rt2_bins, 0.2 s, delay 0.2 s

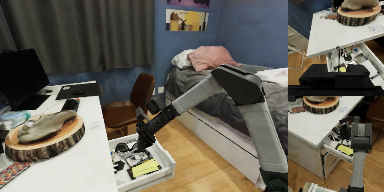R 383 277 34, 19 77 -61, 93 -34 -14, 15. Camera -74 463 497, 84 -39 -39, -43 -90 -2

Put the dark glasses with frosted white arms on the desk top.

0 128 149 129 128 128 125 255
